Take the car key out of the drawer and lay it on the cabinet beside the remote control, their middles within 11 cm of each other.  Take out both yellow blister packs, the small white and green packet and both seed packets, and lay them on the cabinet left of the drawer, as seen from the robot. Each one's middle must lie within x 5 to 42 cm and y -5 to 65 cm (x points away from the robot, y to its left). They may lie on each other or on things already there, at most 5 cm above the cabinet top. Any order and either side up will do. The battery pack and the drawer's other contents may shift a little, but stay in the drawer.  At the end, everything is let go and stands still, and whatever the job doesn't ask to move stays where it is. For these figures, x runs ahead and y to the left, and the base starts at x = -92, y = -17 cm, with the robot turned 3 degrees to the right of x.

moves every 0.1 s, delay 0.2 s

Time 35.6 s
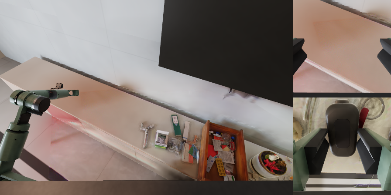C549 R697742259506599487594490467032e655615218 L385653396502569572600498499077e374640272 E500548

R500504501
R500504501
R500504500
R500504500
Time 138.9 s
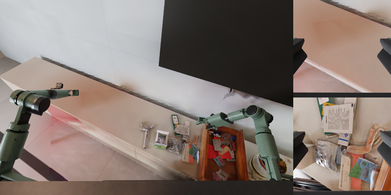C550 R599707364459587528587546485073e623643265 L394656392502569572600498500077e383643268 E500548

hold
hold
hold
R501503499e501500500
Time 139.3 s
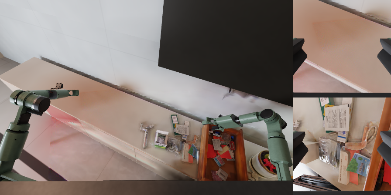C550 R604705362454584530584552484073e628642262 L394656392502569572600498500077e383643268 E500548

R505512497500499503500e503499500
R510521494500498507500e506498501
R515527493501499509500e509497501
R518529492501501509500e511497500
R519528492502502509500e511497501
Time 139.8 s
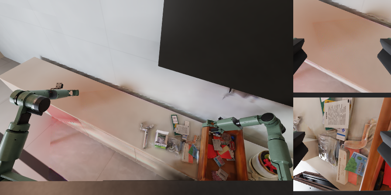C550 R606711360447580529581558487073e629642262 L394656392502569572600498500077e383643268 E500548

R518525493503503509500e510497501
R514520494503503507500e508497500
R509511496502502504500e505499500
R504504499e501500500
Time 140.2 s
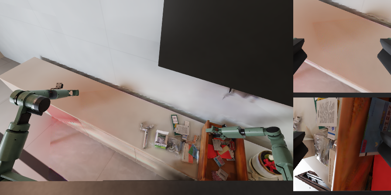C550 R613722357438572533572568488073e633641262 L394656392502569572600498500077e383643268 E500548

hold
hold
hold
hold
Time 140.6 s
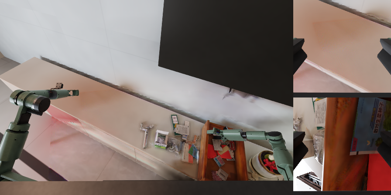C550 R614724356437570534570570488073e634640262 L394656392502569572600498500077e383643268 E500548

R499501500
R499502501
R499503502
R498503502
R498503502
R498503501
R498503501
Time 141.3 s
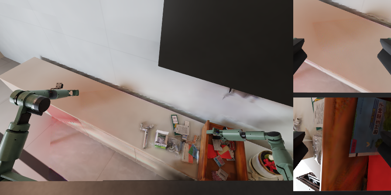C550 R614726357437569535570570488073e634640263 L394656392502569572600498500077e383643268 E500548

R498503502
R498503502
R498503502
R498503502
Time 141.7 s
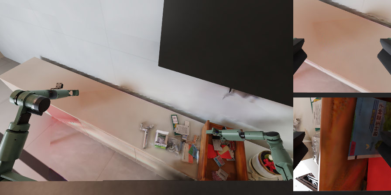C550 R614727357437569535570570488073e634640264 L394656392502569572600498500077e383643268 E500548

R498504502
R498504502
R498503502
R498503502
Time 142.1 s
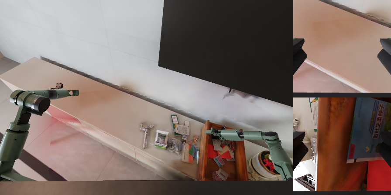C550 R613728358437570535570570488073e634640265 L394656392502569572600498500077e383643268 E500548

R498503501
R498503501
R498503502
R498503502
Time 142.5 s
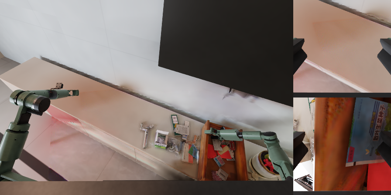C550 R612729359437570535570570488073e633640266 L394656392502569572600498500077e383643268 E500548

R499502501
R498502501
R498503501
R497503501
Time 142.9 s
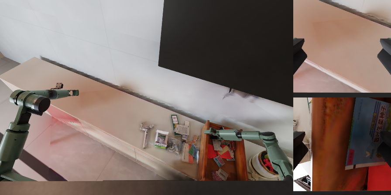C550 R612730359437570535570570488073e633640267 L394656392502569572600498500077e383643268 E500548

R497503501
R497503501
R497503501
R497503501
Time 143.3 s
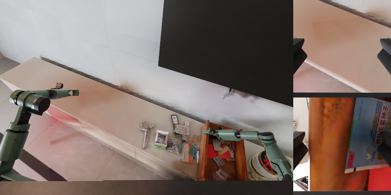C550 R611731360437569535570570488073e633640268 L394656392502569572600498500077e383643268 E500548

R498502500
R498500500
R497500501
R496500502
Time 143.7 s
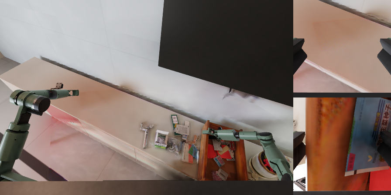C550 R610732360437569535570570488073e632640268 L394656392502569572600498500077e383643268 E500548

R496500502
R496500501
R496500501
R496500501
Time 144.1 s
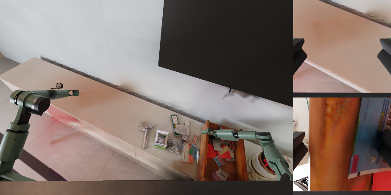C550 R609732361437569535570570488073e631640268 L394656392502569572600498500077e383643268 E500548

R497501501
R497501501
R496500501
R496500501
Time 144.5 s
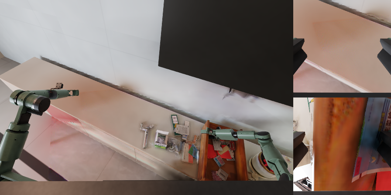C550 R607732361437569535570570488073e631640269 L394656392502569572600498500077e383643268 E500548

R496500501
R500500500
R500500500
hold
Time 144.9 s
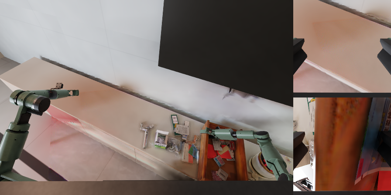C550 R607733361438570535571569488074e630641269 L394656392502569572600498500077e383643268 E500548

hold
R502495500500500500491
R504489500500501500491
R505487499500501500483
R504487498500500500490
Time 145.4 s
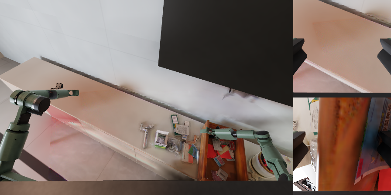C550 R607731362438570535571569487070e630641268 L394656392502569572600498500077e383643268 E500548

R504488498500500500485
R504488498500500500490
R505488498500500500482
R505488498500500500489
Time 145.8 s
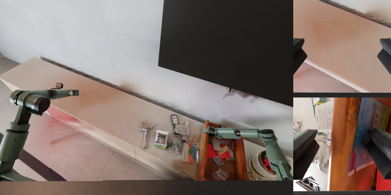C550 R609726361438570535571569487050e631641265 L394656392502569572600498500077e383643268 E500548

R506490499500500500480
R505491499500500500487
R506494498500500500479
R505496499500500500488
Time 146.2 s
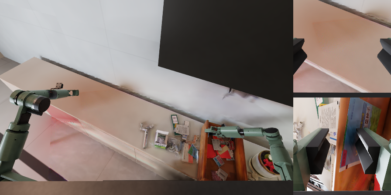C550 R611722360438570535571569487030e632641263 L394656392502569572600498500077e383643268 E500548

R504495500500500500484
R502494500500499500490
R501491500500500498494
R500489500499501497500
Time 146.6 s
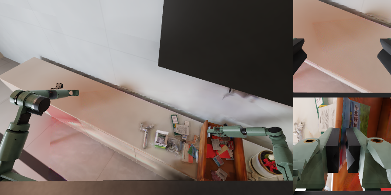C550 R614720360438571535571569486005e634641262 L394656392502569572600498500077e383643268 E500548

R498482499497501492500
R497474500496501488500
R492467502496501486500
R488461504495502485499
